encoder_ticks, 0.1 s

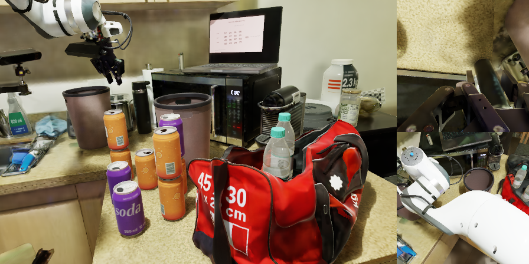R joints 14 13 30 -98 -13 132 29, 545 470 303, 31 22 -92, -36 93 9, 40. Camera 95 -487 438, 63 70 -33, 73 -68 -5
2208,2199,2390,930,1899,3552,2382,40

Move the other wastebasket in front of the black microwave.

2283,2297,2389,1046,1815,3518,2413,40
